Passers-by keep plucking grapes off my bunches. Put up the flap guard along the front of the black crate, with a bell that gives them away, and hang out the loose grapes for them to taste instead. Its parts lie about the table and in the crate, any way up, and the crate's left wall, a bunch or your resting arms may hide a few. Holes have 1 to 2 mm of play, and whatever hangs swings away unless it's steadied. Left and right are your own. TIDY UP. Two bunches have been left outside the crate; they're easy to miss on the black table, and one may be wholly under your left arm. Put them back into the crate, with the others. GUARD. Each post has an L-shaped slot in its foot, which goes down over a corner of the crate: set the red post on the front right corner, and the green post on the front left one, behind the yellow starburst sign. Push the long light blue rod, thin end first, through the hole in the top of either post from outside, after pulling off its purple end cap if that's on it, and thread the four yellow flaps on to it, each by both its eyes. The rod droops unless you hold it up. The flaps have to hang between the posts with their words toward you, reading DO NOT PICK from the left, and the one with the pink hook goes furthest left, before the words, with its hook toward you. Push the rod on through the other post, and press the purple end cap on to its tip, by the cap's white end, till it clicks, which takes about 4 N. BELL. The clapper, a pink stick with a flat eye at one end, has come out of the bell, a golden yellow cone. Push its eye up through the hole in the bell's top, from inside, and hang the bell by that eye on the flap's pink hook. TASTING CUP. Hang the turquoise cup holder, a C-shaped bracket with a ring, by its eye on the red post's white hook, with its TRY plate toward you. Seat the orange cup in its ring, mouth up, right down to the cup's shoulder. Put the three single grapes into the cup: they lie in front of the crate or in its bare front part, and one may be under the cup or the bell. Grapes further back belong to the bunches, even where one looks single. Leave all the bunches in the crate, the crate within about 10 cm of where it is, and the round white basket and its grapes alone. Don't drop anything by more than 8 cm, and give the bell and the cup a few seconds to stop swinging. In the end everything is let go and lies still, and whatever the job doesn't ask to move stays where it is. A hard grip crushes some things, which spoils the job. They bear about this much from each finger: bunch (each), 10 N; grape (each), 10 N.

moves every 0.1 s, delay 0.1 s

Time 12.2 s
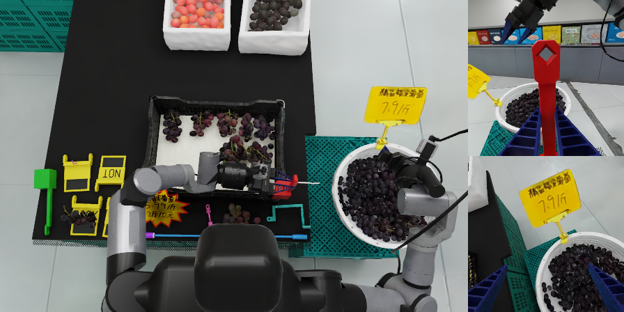C573 R637763332521566572591513461104e615740226 L555777309599500487487501401018e440732295

L497511502e499514495
L497515502e499517493
L499513503
L500511500
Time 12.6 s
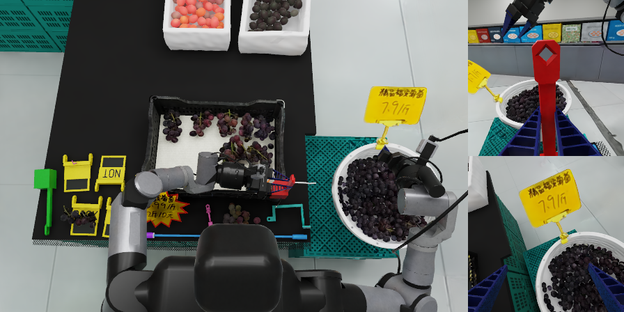C573 R637763332521566572591513461104e615740226 L554782310599500487487501401018e440737293

L500511499
L500510499
L500506499
L500506499
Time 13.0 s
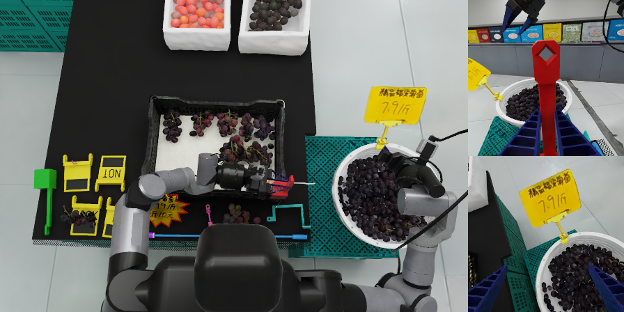C573 R637763332521566572591513461104e615740226 L554785310599500487487501401018e442740292

L500507499
L500508499e500510495
L500508499e499511494
L501505500
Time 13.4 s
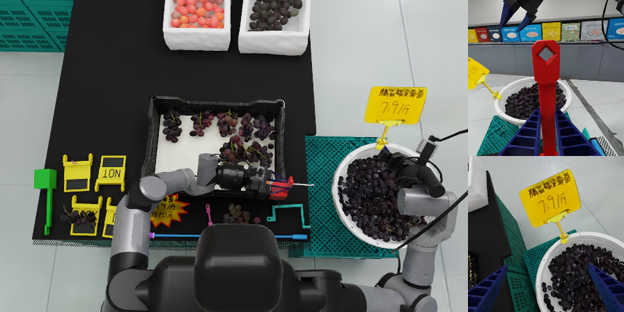C573 R637763332521566572591513461104e615740226 L554787310599500487487501401018e442742291

L501502499
hold
hold
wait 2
R493525492493506493500 L501501499500500500516
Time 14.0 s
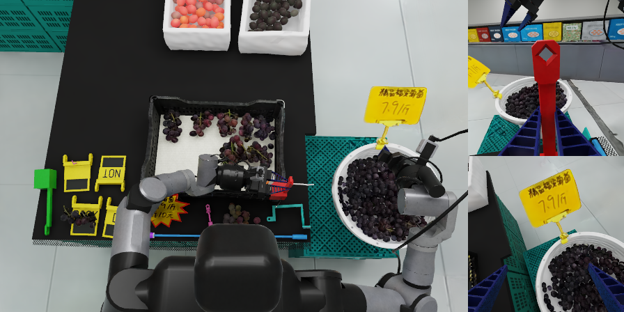C573 R637763332521566572591513461104e615741226 L554788310599500487487501401018e442743290

R487551485486513486500 L501501499500500500516
R475562482486512480500 L482500502500500500512
R473558483488509477500 L464501505
R468557482495504477460 L456493517500491498500
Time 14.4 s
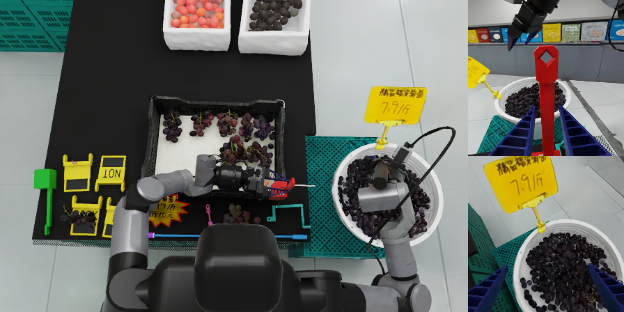C573 R634781326549568555582486444104e612745228 L550788311599499487487501401033e438743289

R466556481502500477460 L459483523499483494500
R456545469505492481460 L457478528497476492500
R449530460507486484460 L456479531497472491500
R445526458508481491464 L449484531496470492500
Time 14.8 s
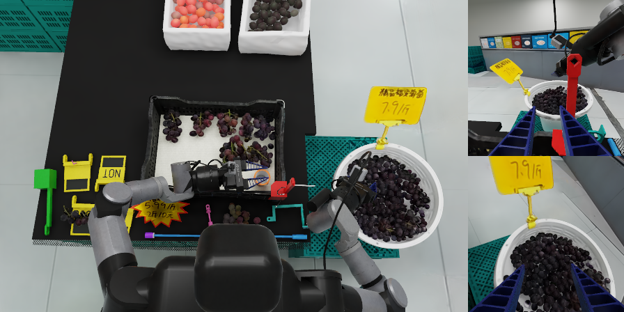C573 R620798318566545560575464445053e603756221 L532781322599491515515501401033e418744283

R443529460507477496479 L443489530496470492500
R447531460506477499493 L437495527495470493500
R450536460505478501500 L434500524494470494500e474518450
R453538459504479502500 L431505519493470494500e480514451
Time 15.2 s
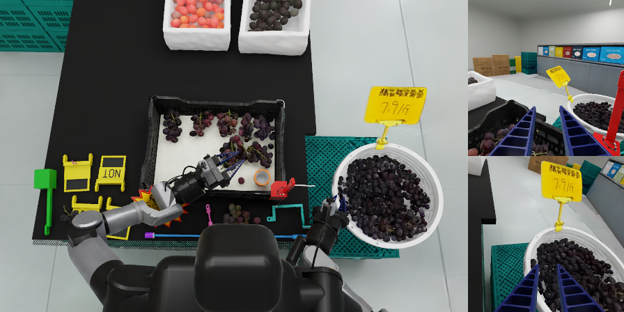C573 R598807304546531584587465465025e600753201 L508778335581484556556492417033e402753264

R454539458503480503500 L431507516493471494500
R458535460502482503500 L430512511491471494507
R462532463502484503500 L429513508490470494507
R466527467501486503500 L431516502488471494500
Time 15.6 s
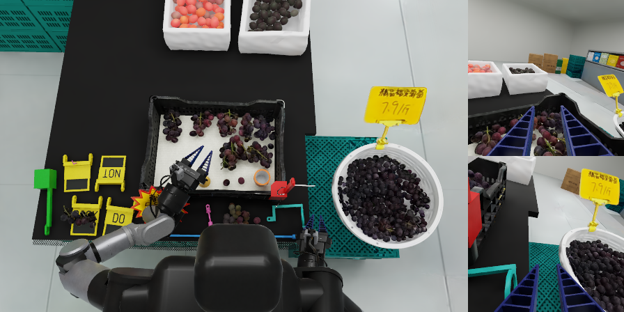C573 R579820289519525595595471488025e597750194 L479781342549488587584480450037e397759245

R469524469501486503500 L431516500488472494500
R482514482501492502500 L432518496487473494506
R495506493 L433520493485474493506
L434521489484475493509
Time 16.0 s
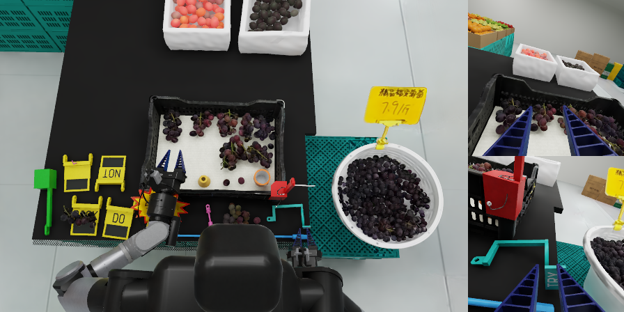C573 R570828280505524597597474502025e596751194 L450789342509504599594467492042e396761231

L434520487483475493506
L434520484482476493509
L436519482482478493507
L436519480482479493510e490489493
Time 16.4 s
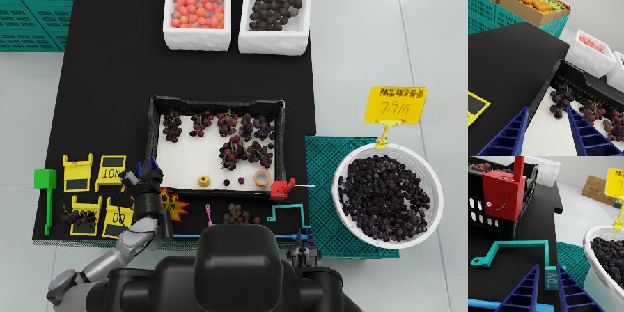C573 R570827280505524597597475502025e596752194 L423799336476531592585461535053e393758227

L436518478481480493507e489487495
L436517475481481492515
L436514475481482492512
L436513471480483492512
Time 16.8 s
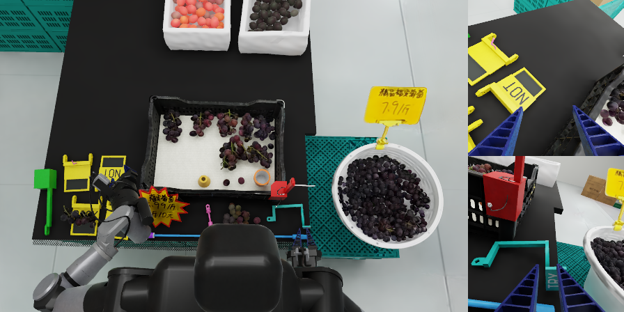C573 R570827280505524597597475502025e596752194 L397808326459559569566467568069e388751226

L435511469479483491507
L438509463480484489500e485471497
L440507459481485488500e488473493
L448512450484487484500
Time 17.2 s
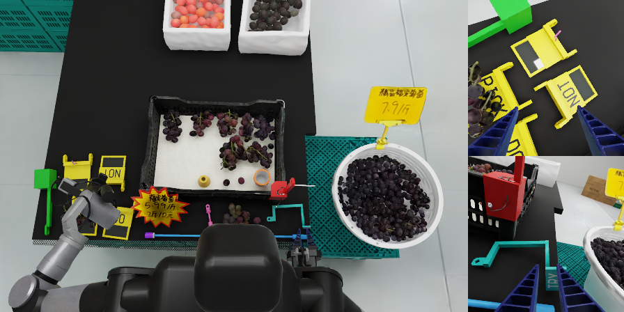C573 R570827280505524597597475502025e596752194 L373814312458583537544483588078e380739226

L455514447488487481500
L465523445493488477500
L472527450498489476500
L482518468499492487500
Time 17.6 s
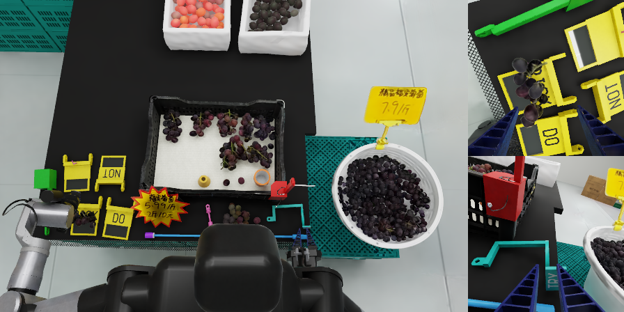C573 R570827280505524597597475502025e596752194 L359822291484597519526486595078e378730219

L490506489499495497500
L499499502
hold
hold
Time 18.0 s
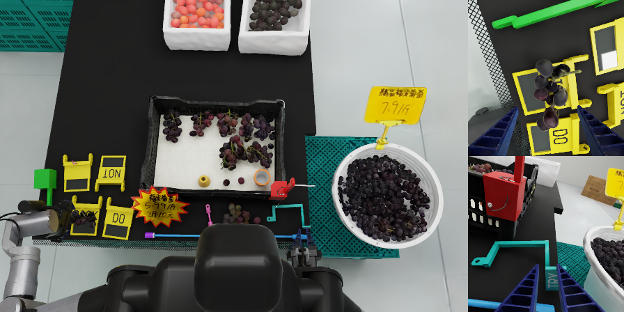C573 R570827280505524597597475502025e596752194 L356825286490598517519485597078e378731216

hold
R500503511
R500505519
R501503520
R501503516
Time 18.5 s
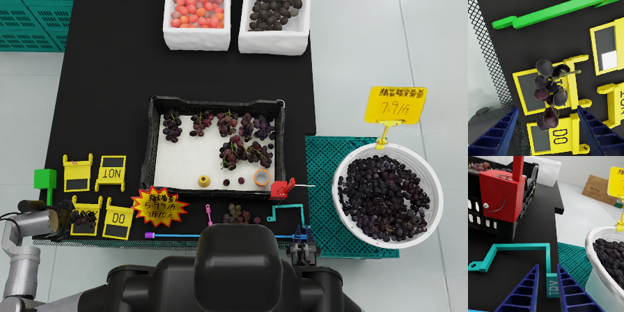C573 R570829284504524597597475502025e596753196 L356825286490598517519485597078e378731217

R501504514
R501503513
R501502509
R501501508
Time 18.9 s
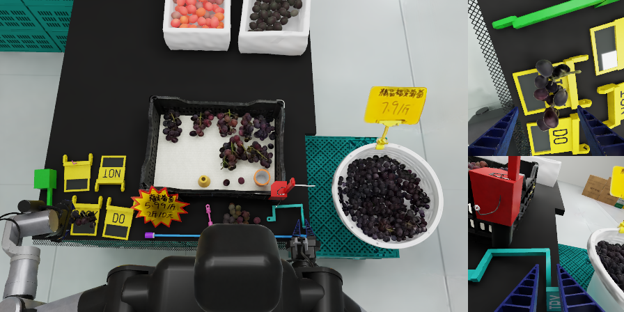C573 R570830288504524597597475502025e596755198 L356825286490598517519485597078e378731217

R501501507
R501501508
R500502508
R500502507
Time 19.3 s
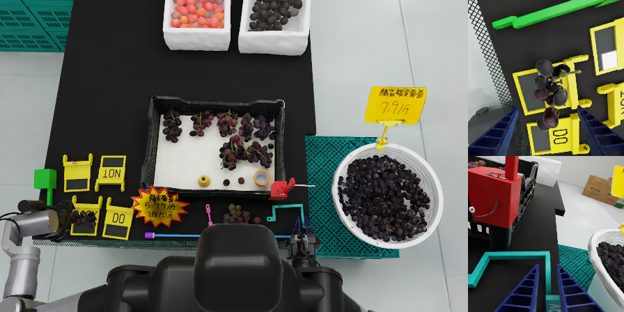C573 R570830291504524597597475502025e596756199 L356825286490598517519485597078e378731217

R501501506
R501501505
R501500503501500500476
R501500502501500500476
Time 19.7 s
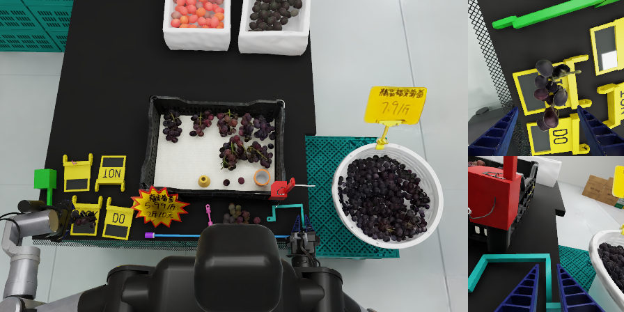C573 R570831292504524597597475502019e596756200 L356825286490598517519485597078e378731217

R500500501500500500488
R499501501500500500495
R499500501500500500495
R500500501500500500495
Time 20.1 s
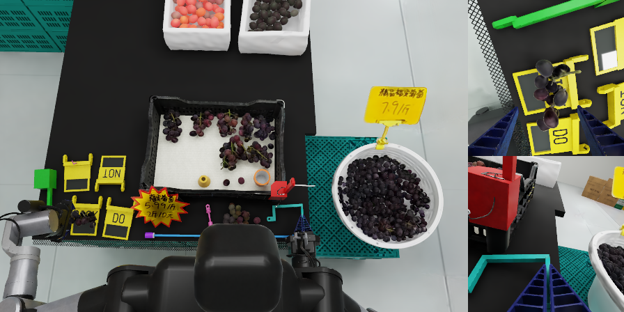C573 R570831293504523597597475502006e596756200 L356825286490598517519485597078e378731217

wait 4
R500487498
R500473495
R500459493
R500451492
R503458488504500508495
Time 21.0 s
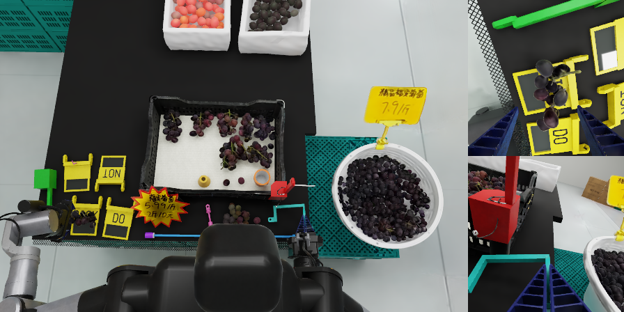C573 R570819291504524597597474502006e601749198 L356825286490598517519485597078e378731217

R506470484506499514495
R518489484503497520495
R528500488501497526495
R537505498496498526495
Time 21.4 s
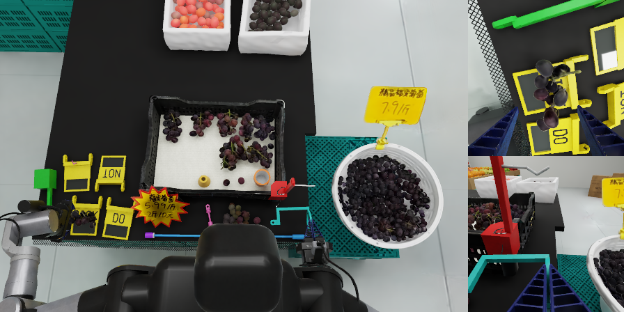C573 R575809285497518598600501503006e609737198 L356825286490598517519485597078e378731217

R539504506493499525495
R538499511495502526495
R536498510496505526495
R535494512501505526495
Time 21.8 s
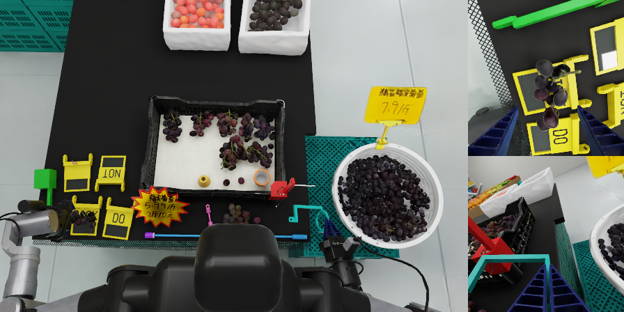C573 R590810287490523597591541499006e617728208 L356825286490598517519485597078e378731217

R534490514506505526495
R525489527505503526495
R515489538502500527495
R501489546500496524495
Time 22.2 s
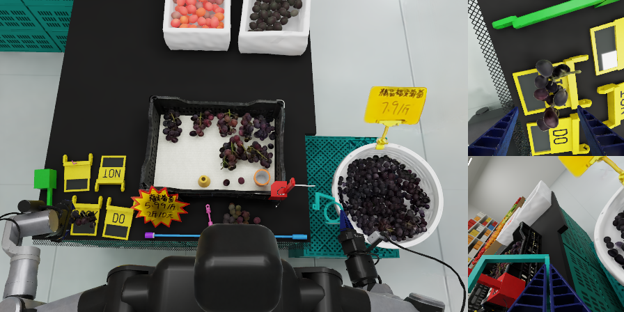C573 R602806296488514598566575497006e618729214 L356825286490598517519485597078e378731217

R492493547498495520495
R485500530499497511495
R482508511
R487509499
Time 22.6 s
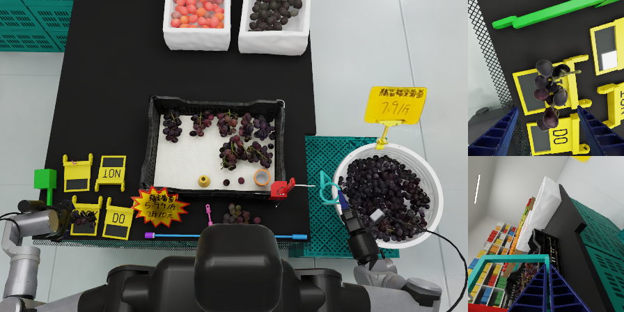C573 R599805311481512597548588498006e619731221 L356825286490598517519485597078e378731217

R495502500e500501505
Re501498505
hold
hold
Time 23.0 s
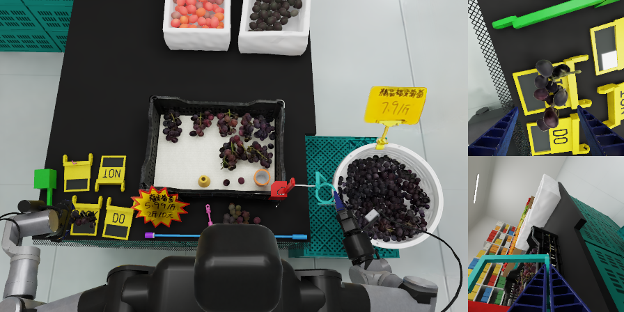C573 R596807311481513597547588498006e618733222 L356825286490598517519485597078e378731217

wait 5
R499501500
R499502501500501499495
R497503501
R494504501
R494504500
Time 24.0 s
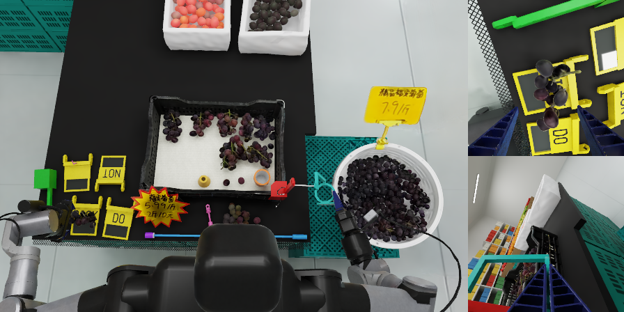C573 R595807311482512598548588498006e618734222 L356825286490598517519485597078e378731217

R494504501
R490507501500500506495
R486509502500500511495e494515508
R484511501501500513495e492518510
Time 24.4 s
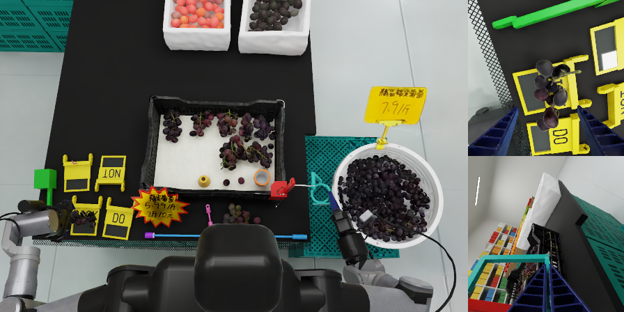C573 R592810311481511598543590498006e616737223 L356825286490598517519485597078e378731217

R482511502501500514495
R483511501500500513495
R487508501500500510495
R486507501500498508495
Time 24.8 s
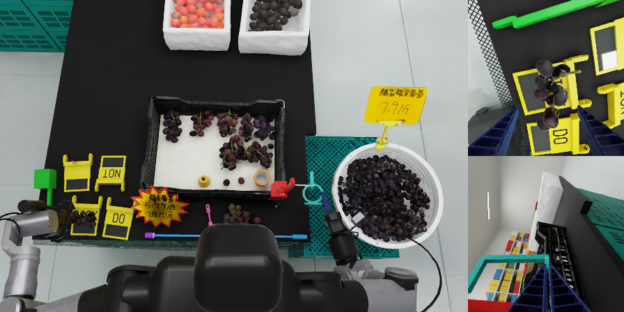C573 R586813311481506598524597498006e613744229 L356825286490598517519485597078e378731217

R489505500500499504495e492505530
R494502500e496502514
hold
hold
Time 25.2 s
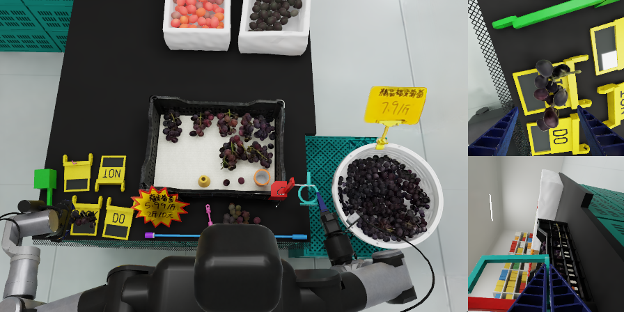C573 R583815311481506598520598498006e611746240 L356825286490598517519485597078e378731217

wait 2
R498501500501503502495
R497503499501506504495
R495504498501506505495
R495503498502506506495
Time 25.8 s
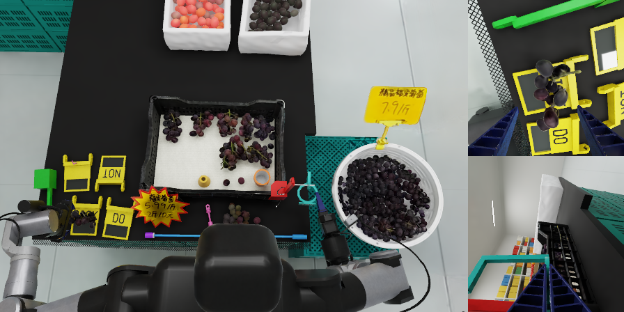C573 R582815311485504599517599499006e609748239 L356825286490598517519485597078e378731217

R495503498502507505495
R496504498501507505495
R498502499501504503516
R499501499500501501516
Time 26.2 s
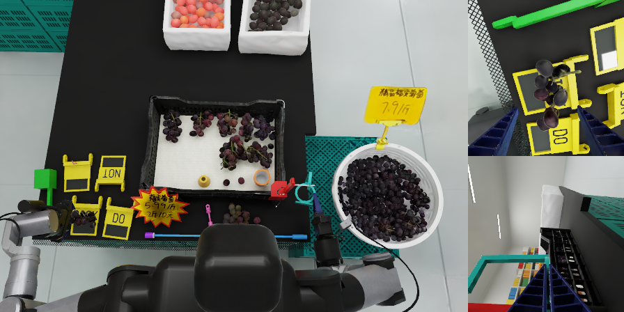C573 R580817311494501600510600500007e606752238 L356825286490598517519485597078e378731217

R501501500500500500513
hold
hold
hold
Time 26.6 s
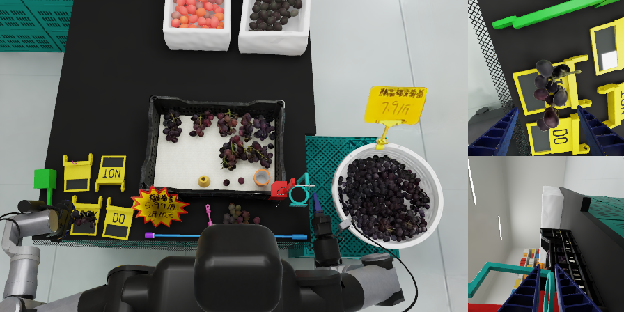C573 R580817311494500600509600500021e606753238 L356825286490598517519485597078e378731217

hold
R500500482
R502500465
R503501458496500496500
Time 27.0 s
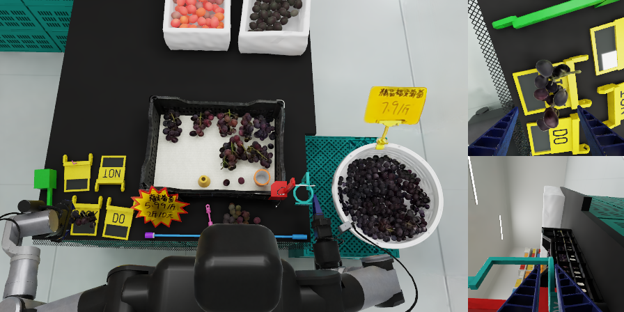C573 R580816306494500600509600501021e606752236 L356825286490598517519485597078e378731217

R504500461494499491500e514485477
R502497472490496484500e521471485
R503496482486496477500
R500493488486494476500
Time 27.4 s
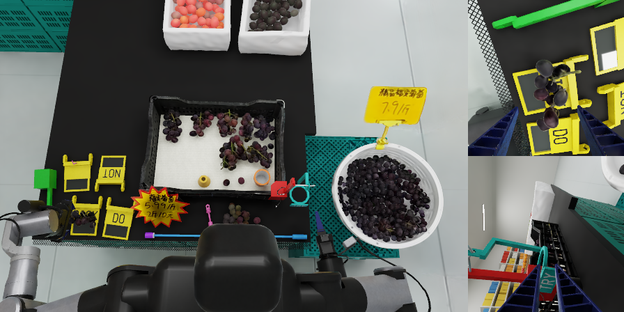C573 R581816293492513599529595490021e612745229 L356825286490598517519485597078e378731217

R496494488486493478500
R495496489486492477500
R492497490486490477500
R489498492486489478500
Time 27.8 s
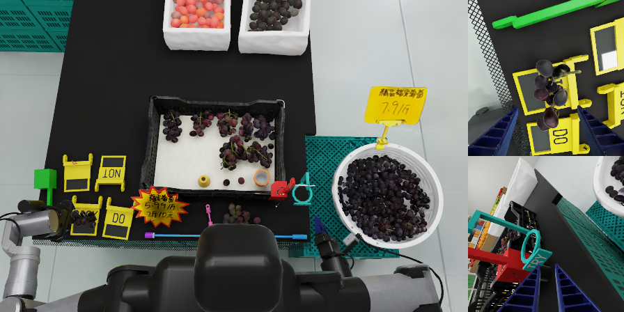C573 R581815288490536593563575477021e619729231 L356825286490598517519485597078e378731217

R487499494486489479500
R481502496487487480500e504478503
R478504497487485481500e502485504
R475506499487483483500
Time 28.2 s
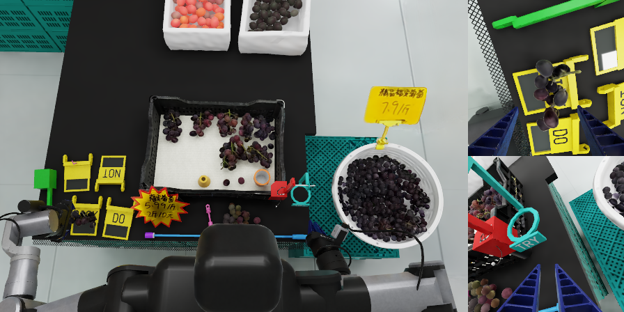C573 R575817285490558580587544479021e622719233 L356825286490598517519485597078e378731217

R471507502487482484500
R468508503488480485500
R465508504488478487500
R468508502489477488500
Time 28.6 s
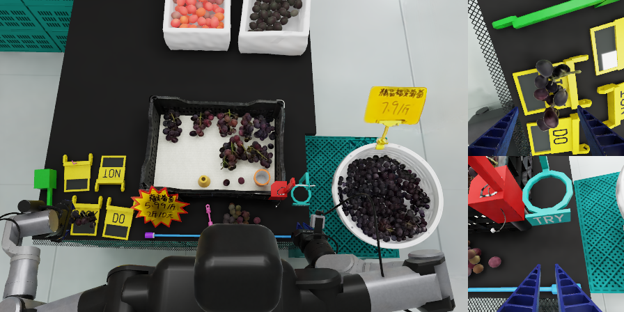C573 R563822284486579560599515503021e620718242 L356825286490598517519485597078e378731217

R468506503490476489500
R472502502492475488500
R475497504494474488500
R478492505494475488500e486501530
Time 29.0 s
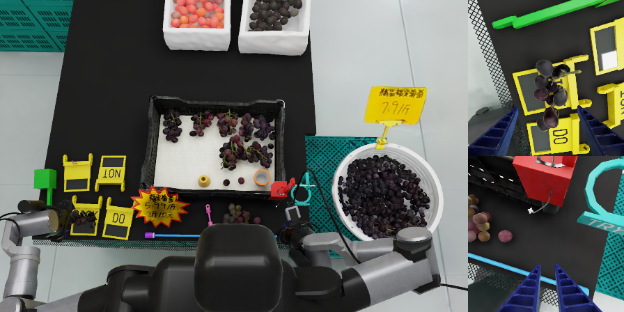C573 R553824283482588545594502533021e616721253 L356825286490598517519485597078e378731217

R479488508495475487500e484500531
R478482514496475487500
R479479517497475486500
R479476525498475485505
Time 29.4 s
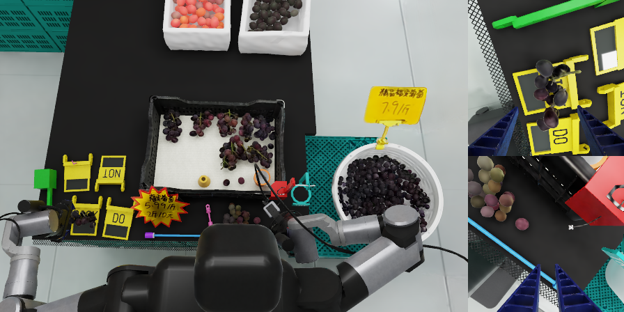C573 R545820285487595530575490566021e608720268 L356825286490598517519485597078e378731217

R478476528498476484505
R477475536499477483500
R476476538498477482500
R476478544498478481500e445491531
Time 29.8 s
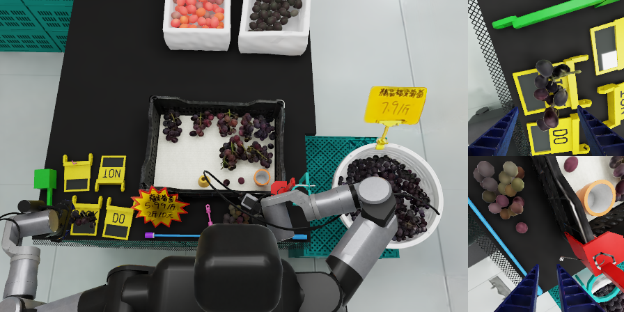C573 R536811295501598521542480588025e590715286 L356825286490598517519485597078e378731217

R476481547497479481500e443495524
R477489549495481481500
R479495553495481481500
R488512553493482481500
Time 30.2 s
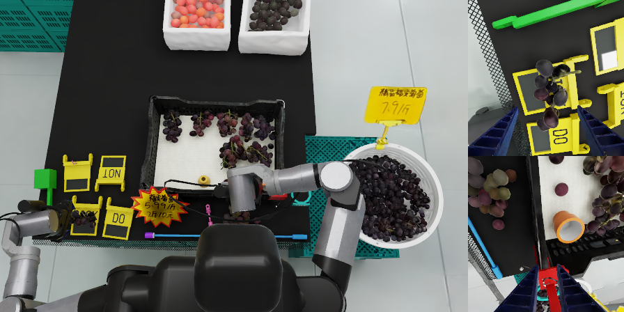C573 R526805313522596518504481598025e566713295 L356825286490598517519485597078e378731217

R495526552491484481500
R505536542491488485500
R511539533492491490500
R510524517496496495500
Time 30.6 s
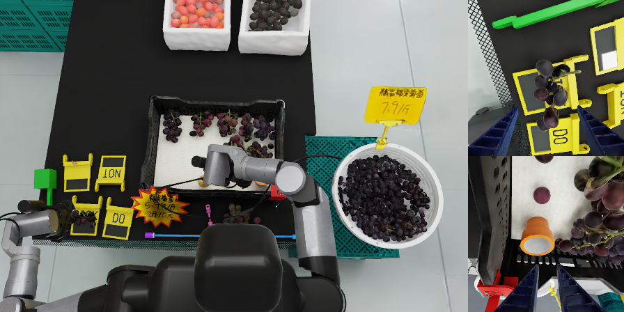C573 R524816331539591513476497597025e544721295 L356825286490598517519485597078e378731217

R506507506
R502500502
hold
hold
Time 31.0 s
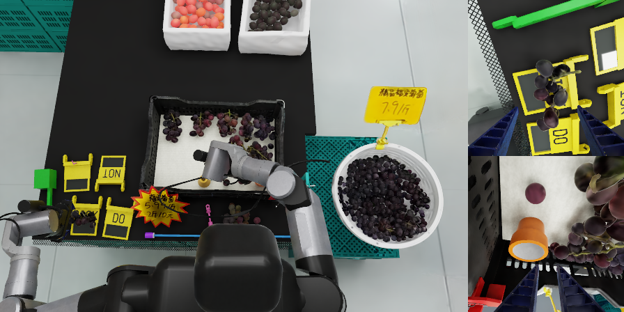C573 R526820334541590512475499597025e540726294 L356825286490598517519485597078e378731217

hold
R506510501500501499500
R510517502
R510516500499501499500
R508513501
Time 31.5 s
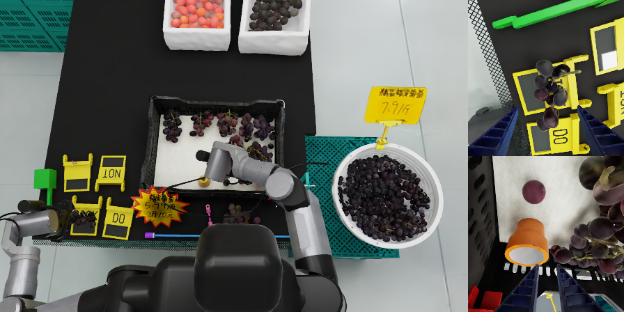C573 R528824335542590511475499597025e539728293 L356825286490598517519485597078e378731217

R506512501
R505511500
R503507500e500510496
R502506500e501510497
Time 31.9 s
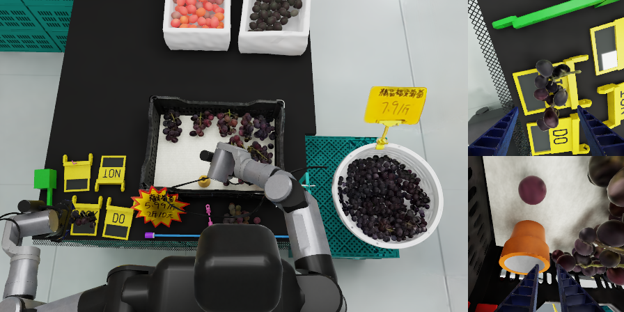C573 R531829335543590511475500597025e539732292 L356825286490598517519485597078e378731217

R502506499
R502505500
R501505500
R501505500
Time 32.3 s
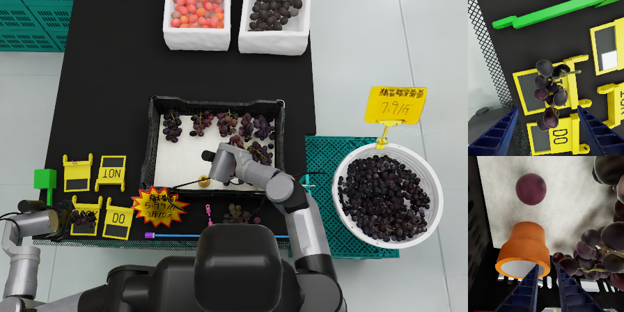C573 R532831335542590511476500597025e540734291 L356825286490598517519485597078e378731217

R502504500
R502503500
R501502500500500499475
R500501500500500499475
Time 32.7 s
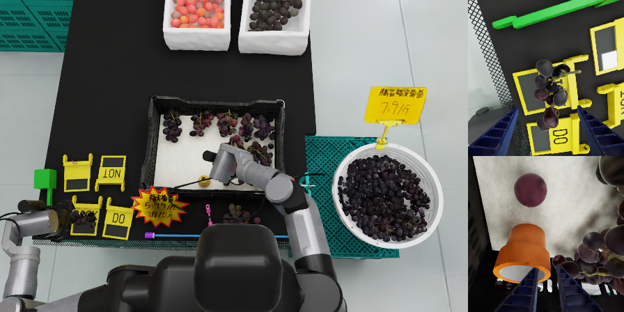C573 R532832336543590511476500597019e540735291 L356825286490598517519485597078e378731217

R499500500500500500487
R500500500500500500493
R500500500500500500493
R500500500500500500493
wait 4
R499486499
R499472499
